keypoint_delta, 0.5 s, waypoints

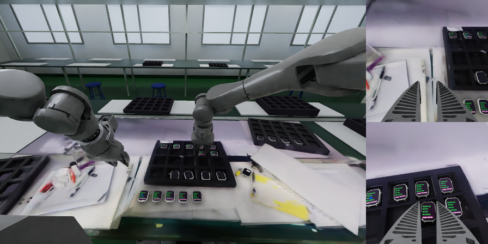R 106 526 606, 9 92 38, 98 -2 -19, 35. L -240 435 419, 1 90 43, 100 0 -1, 39. Base. Camera 553, 0 50 86, 100 -1 0

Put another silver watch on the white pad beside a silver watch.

R500504502496500502505500501 L500500501497500500506501499 B499500500
